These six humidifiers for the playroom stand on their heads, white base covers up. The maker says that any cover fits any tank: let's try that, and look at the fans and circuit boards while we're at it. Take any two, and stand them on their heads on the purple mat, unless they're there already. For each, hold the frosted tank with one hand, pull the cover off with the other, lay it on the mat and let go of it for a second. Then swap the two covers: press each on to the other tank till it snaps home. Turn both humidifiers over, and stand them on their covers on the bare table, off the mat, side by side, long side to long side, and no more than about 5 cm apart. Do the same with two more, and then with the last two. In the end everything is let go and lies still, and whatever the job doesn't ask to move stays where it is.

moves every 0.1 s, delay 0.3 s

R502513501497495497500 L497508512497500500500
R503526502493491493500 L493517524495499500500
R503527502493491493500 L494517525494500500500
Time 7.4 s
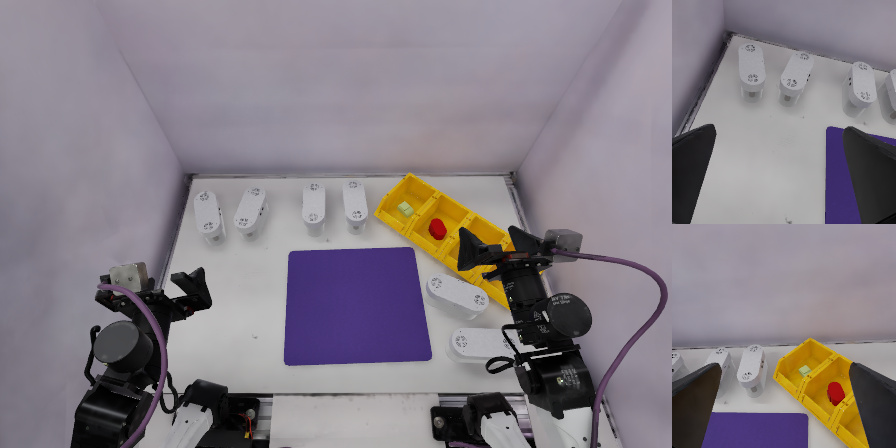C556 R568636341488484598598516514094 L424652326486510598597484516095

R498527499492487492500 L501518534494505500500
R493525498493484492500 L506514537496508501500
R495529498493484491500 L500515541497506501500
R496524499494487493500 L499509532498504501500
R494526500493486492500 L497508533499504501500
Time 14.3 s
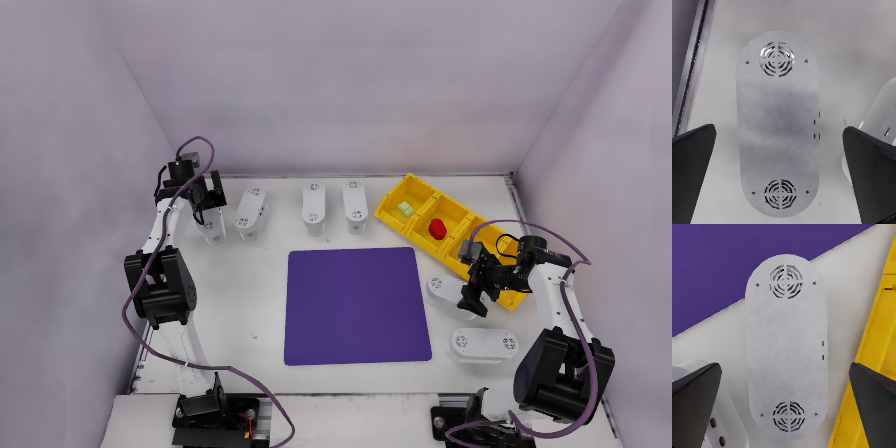C556 R579716345437572530543500590094 L399716414480572566596501529095

R495522498 L500525498
R496519498 L500525498498498499500
R496518497 L500527497497498499500
R496517496 L501529496496498498500
R496517496 L500530495495498498500
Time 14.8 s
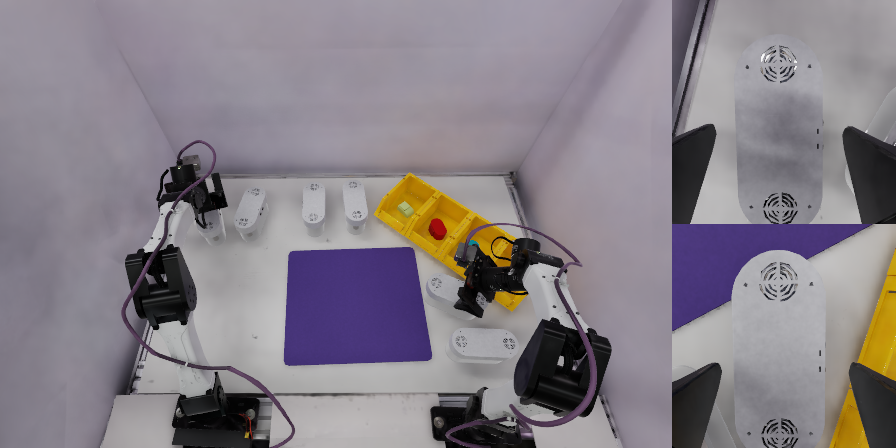C556 R579722347437572529542499591094 L398719415479570568596501530095

R496516495497500502500 L500528494496498498500
R496516495497500502500 L501527494496498498500
R497514494497501502488 L501524493496498498488
R497512494497501502488 L502521493496499498488
R497510493497501502491 L501521493496499498490
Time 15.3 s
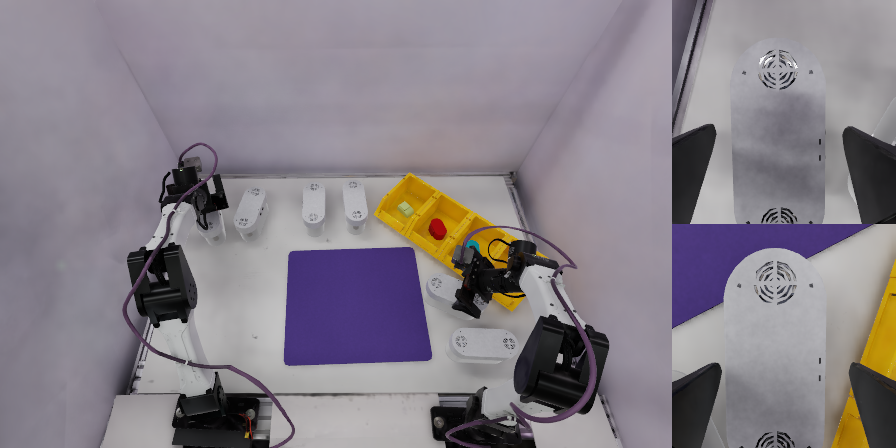C556 R578725348437572530541498591094 L398723416478570568595501530095

R497509494497501502500 L502521492495499498500
R497508494497501502500 L502521492495499498500
R497509494497501502500 L502519493495499498500
R497507495497501502460 L501513494497499499460
R498505496498500501460 L501505497499499499460
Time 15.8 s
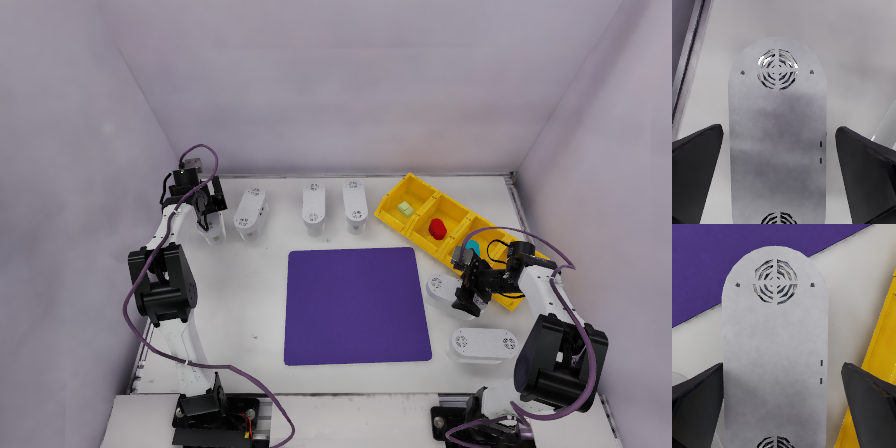C556 R578726347437572530541498591083 L398724416478570568595500530084

R499502498499500501460 L501500499500499500460
R500501500500500500460 L500499499500500500460
R499501500500500500460 L500499499500499500460
R499501500500500501460 L499499499500499500460
hold
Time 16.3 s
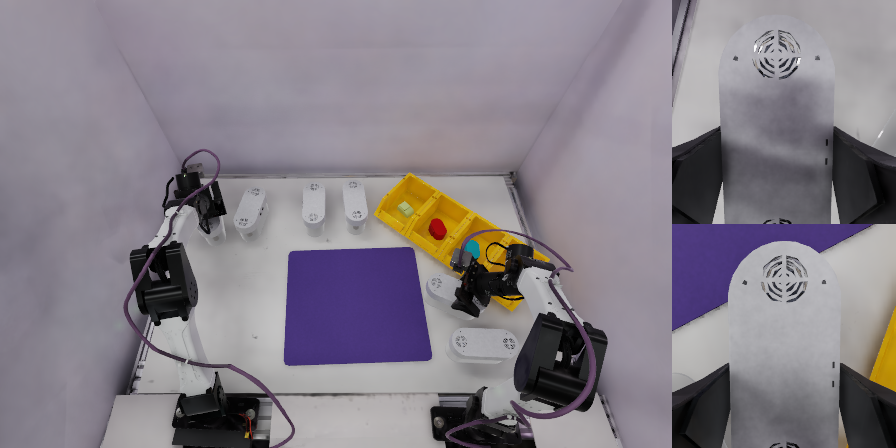C556 R578727346436572528541501591070 L398728415479572566595500531070

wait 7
L500486499
L499472499
L500450499500507500490
L500429499500515500490
L506409501502523501490
L504418505506521501490
L509418502506524501490
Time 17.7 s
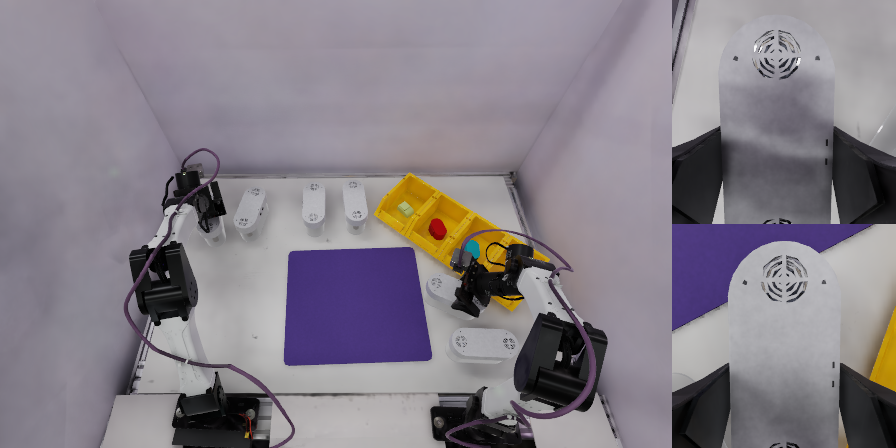C556 R578727346436572528541501591070 L399727413480575563595500531070

L525429490504528501490
L539425482504532501490
L534438487506526501490
L539447482506525500490
L546448483509525500490
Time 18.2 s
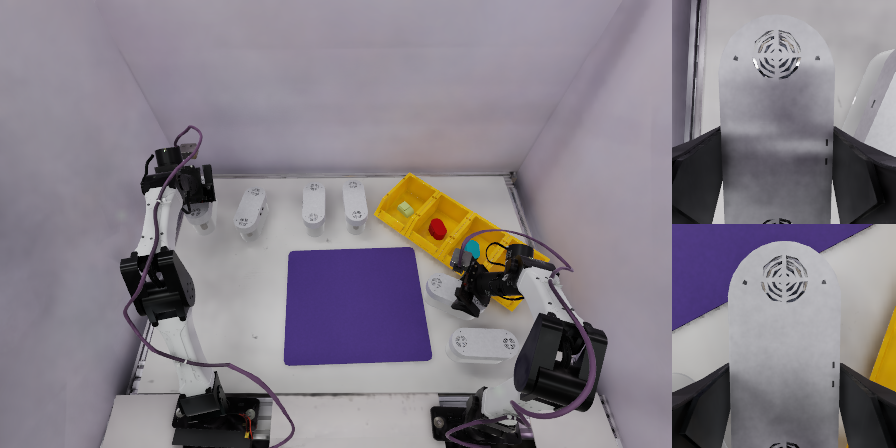C556 R578727346436572528541501591070 L401705412495577564600500509070

L551447482511526500490
L556453479511527500490
L556461479511527499490
L553469480510527499490
L552472482511526499490
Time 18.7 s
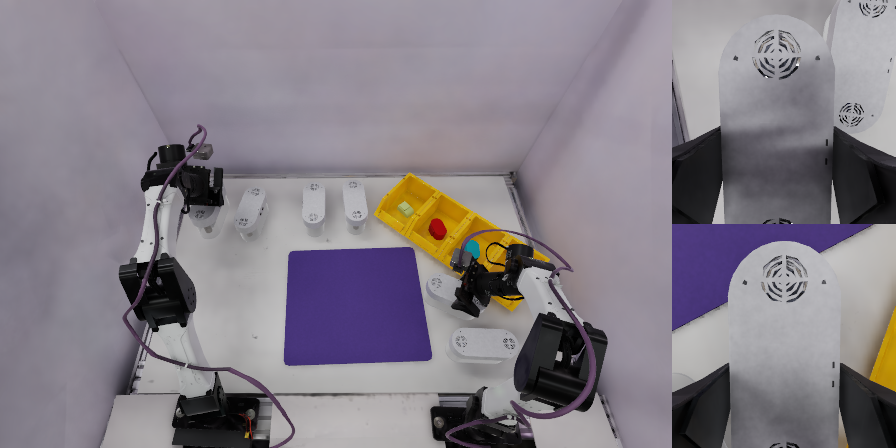C556 R578727346436572528541501591070 L412701405507579561599499490070

L551471485512526499490
L552469486513526498490
L553466486514527497490
L553466486514527497490
L552468485513526496490
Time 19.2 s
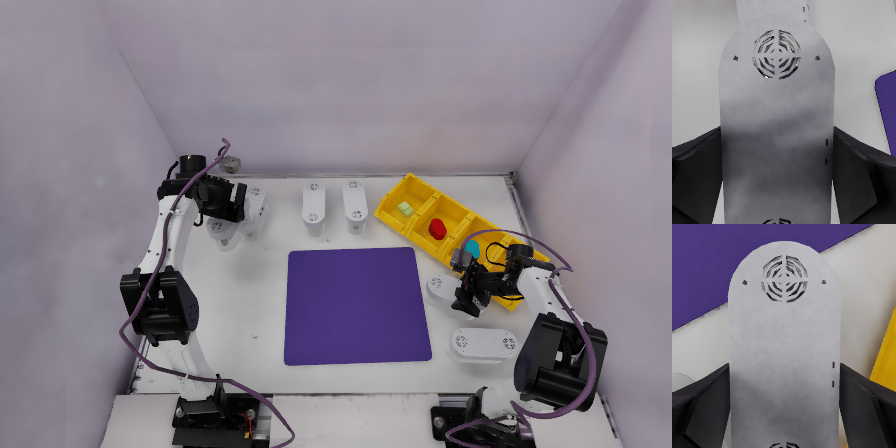C556 R578727346436572528541501591070 L429703395522581554594497467070

L553470485513526496490
L554472484512526495490
L553473483512526495490
L553473482511526495490
L553473482511526494490
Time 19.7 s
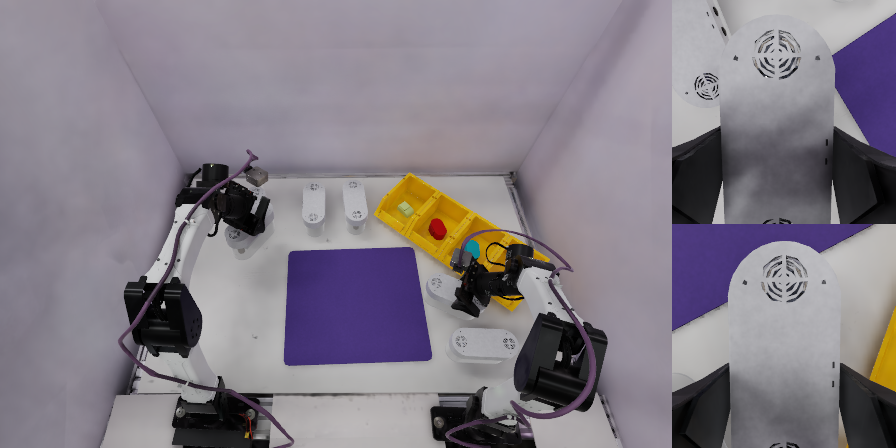C556 R578727346436572528541501591070 L445703387535580549584496446070

L553473482511526494490
L554474480511526494490
L554475479510526493490
L553474479510526493490
L553474479509526492490
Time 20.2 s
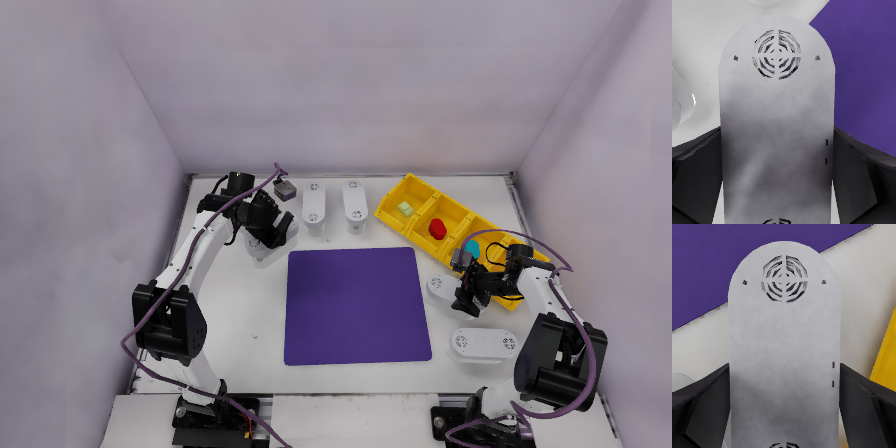C556 R578727346436572528541501591070 L461705379545580539569496428070

L553475478509526492490
L553477476508526492490
L553480475507526492490
L553484475505526492490
L551486475504525492490
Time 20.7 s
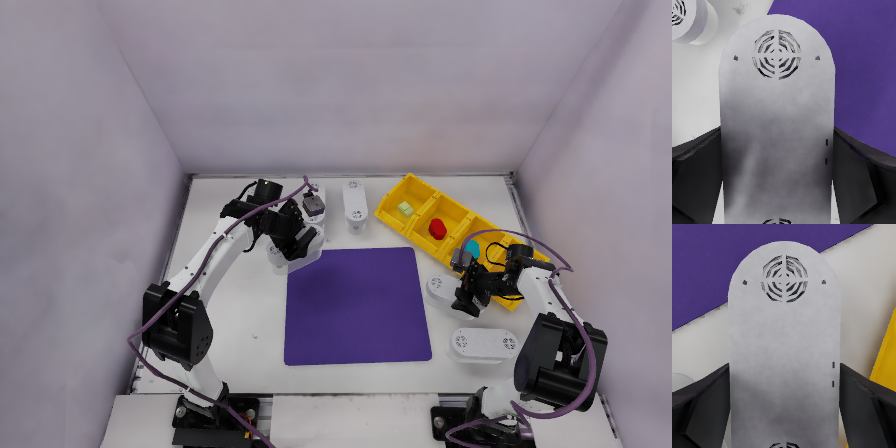C556 R578727346436572528541501591070 L477706371554579529551497414070

L550495477503525492490
L548504478503526492490
L546508480503525492490
L538514486503523492490
L529516491503520492490
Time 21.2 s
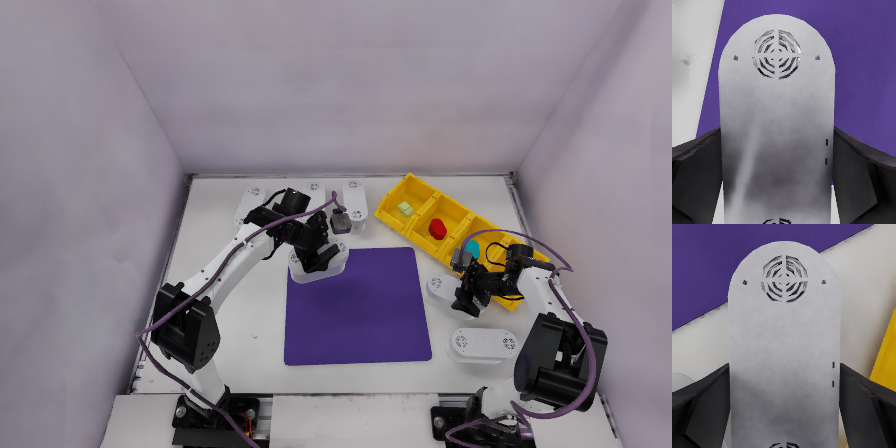C556 R578727346436572528541501591070 L493708362560579516529497404070

L522515495503518491490
L518512498503514491490
L518506499503512490490
L518500500504510490490
L517497500503509490490
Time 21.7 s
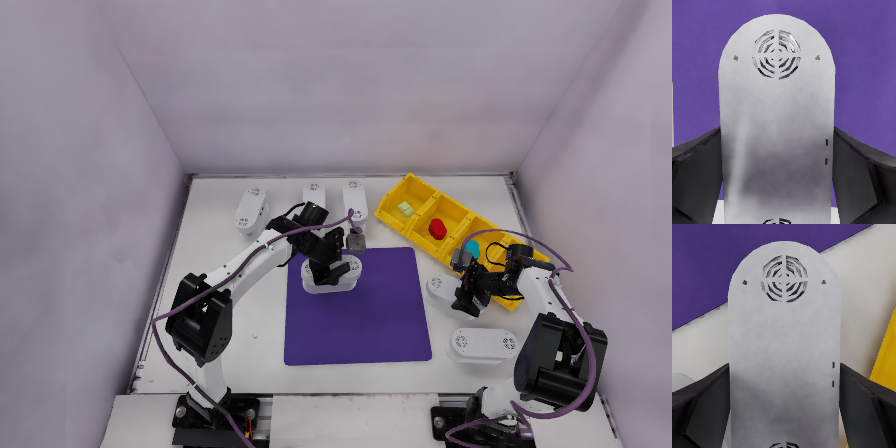C556 R578727346436572528541501591070 L499719357560580505513496401070

L517495500503508490490
L516495499502508490490
L516495499502508491490
L515496498502508491490
L515496499502508491490
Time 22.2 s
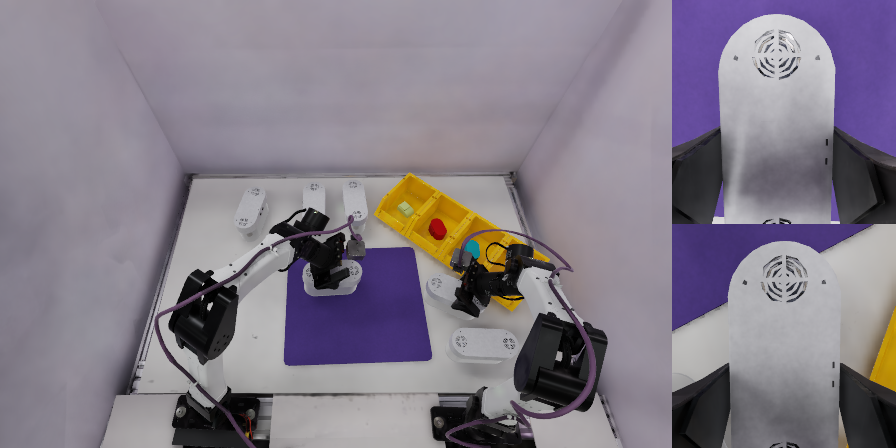C556 R578727346436572528541501591070 L500725357561579504510497401070

L515494498502508491490
L515493498502508492490
L516493498502508492490
L516493498502508492490
L515493498502508492490
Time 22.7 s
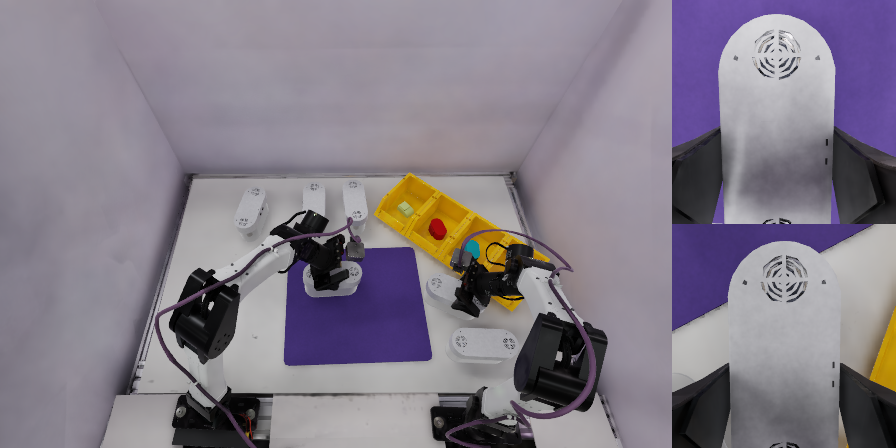C556 R578727346436572528541501591070 L500727358562578504510497401070

L515492498502508492490
L515492498502508492490
L516493498502508492490
R500488500 L516493498502508492490
R500475500 L515493498502508492490
R489465495500498500490 L516493498502508492490
R479457492500497500490 L516493498502508492490
R474455491502496499490 L516493498502508492490
R468458488504496499490 L510495499502508492518
R466464487504496499490 L505497500502508492518
R463472486504497499490 L501499500502508492517
